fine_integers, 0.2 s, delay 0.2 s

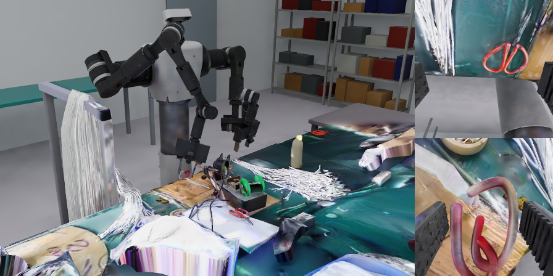R 399 -243 142, 3 -37 -93, -72 -65 24, 54. L 334 175 137, -29 -1 -96, 7 -100 -1, 80. Camera 1668 -1248 894, -70 62 -34, 66 75 0
39858,-24347,14178,25726,-10797,2545,5375,33404,17453,13706,31030,1155,-4536,7995

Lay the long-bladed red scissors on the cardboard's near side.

30698,-22409,6393,26233,-12683,1508,1323,33380,17466,13683,31032,1161,-4549,8000
